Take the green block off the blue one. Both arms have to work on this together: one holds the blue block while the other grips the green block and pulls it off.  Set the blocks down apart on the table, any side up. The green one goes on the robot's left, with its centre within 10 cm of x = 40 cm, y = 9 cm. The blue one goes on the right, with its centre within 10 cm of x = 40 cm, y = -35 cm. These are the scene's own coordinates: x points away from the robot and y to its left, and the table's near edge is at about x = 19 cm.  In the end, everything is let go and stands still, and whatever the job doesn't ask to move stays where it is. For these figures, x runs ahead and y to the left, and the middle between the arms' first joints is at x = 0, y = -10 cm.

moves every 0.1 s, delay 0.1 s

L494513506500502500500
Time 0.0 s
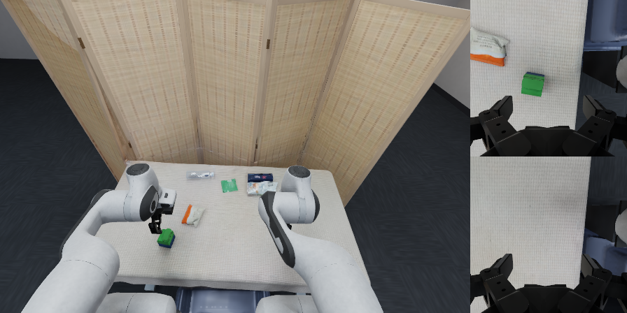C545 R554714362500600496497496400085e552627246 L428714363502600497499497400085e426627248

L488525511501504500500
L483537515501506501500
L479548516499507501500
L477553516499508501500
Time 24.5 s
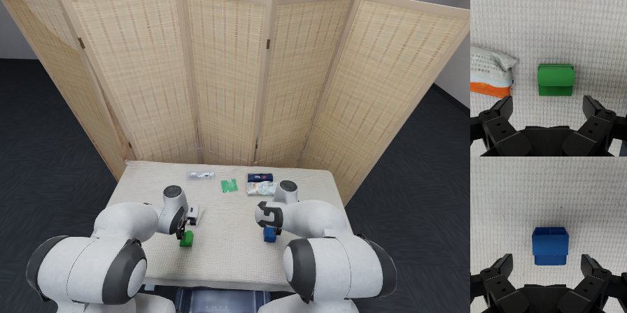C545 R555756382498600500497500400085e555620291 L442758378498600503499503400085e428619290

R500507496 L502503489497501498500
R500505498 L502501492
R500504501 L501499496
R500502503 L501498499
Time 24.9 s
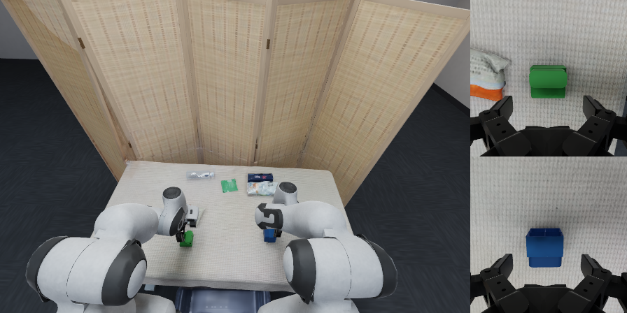C545 R556758380499600498498498400085e555620291 L442760375500600500499500400085e428619289

R500502504 L501498500
R500501504 L500498500
R500501503
R500500502
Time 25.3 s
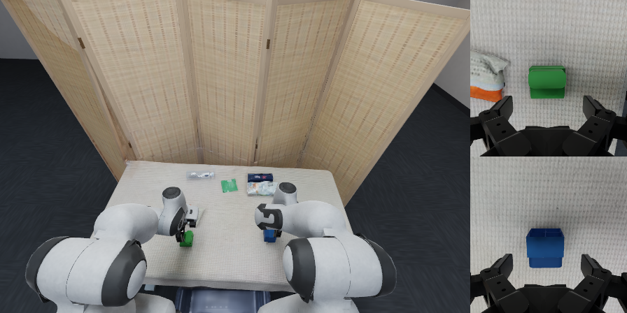C545 R556758380499600499498499400085e555620291 L442759375500600500498500400085e428619289

hold
hold
hold
hold
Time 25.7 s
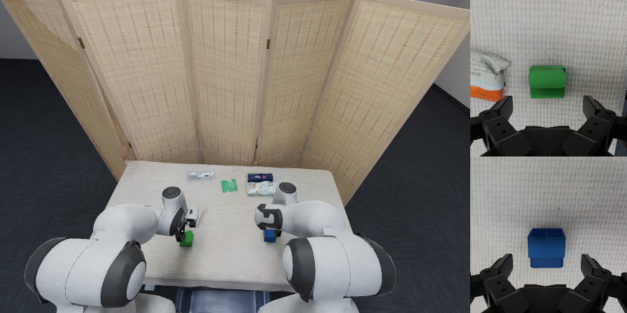C545 R556758381499600499498499400085e555620292 L442759375500600500498500400085e428619289

hold
hold
hold
hold
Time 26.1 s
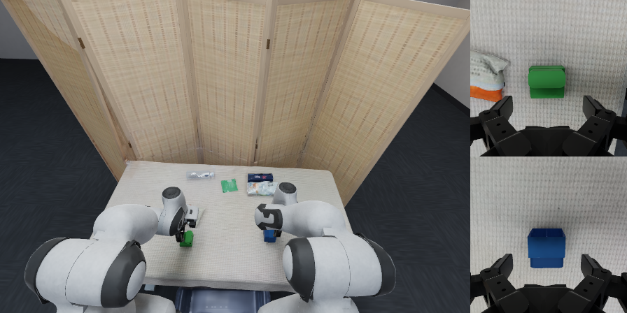C545 R556758381499600499498499400085e555620292 L442759375500600500498500400085e428619289

hold
hold
hold
hold
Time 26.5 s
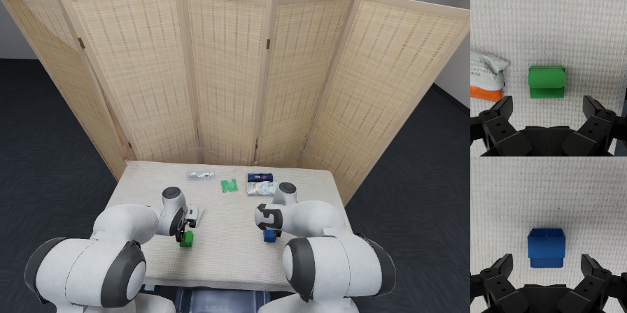C545 R556758381499600499498499400085e555620292 L442759375500600500498500400085e428619289

hold
hold
hold
hold
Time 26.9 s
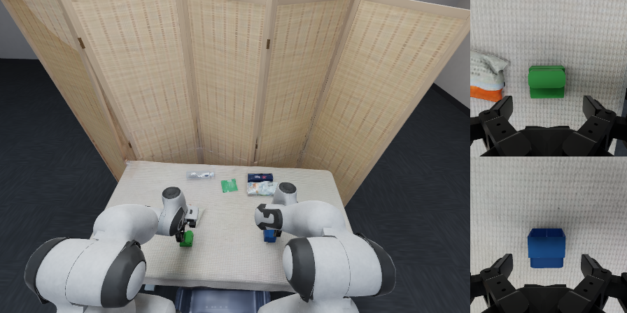C545 R556758381499600499498499400085e555620292 L442759375500600500498500400085e428619289

done
